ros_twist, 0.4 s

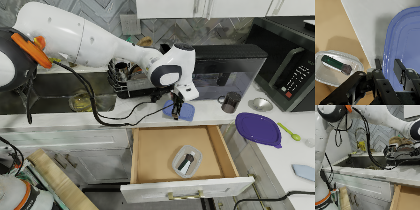R 622 -273 16, -2 -3 -100, 97 26 -2, 27. Camera 171 -476 566, 58 41 -70, 58 -81 0

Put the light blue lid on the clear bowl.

twist: {linear: {x: 0.001, y: 0.000, z: 0.000}, angular: {x: 0.00, y: 0.02, z: 0.00}}
gripper: {position: 0.027}
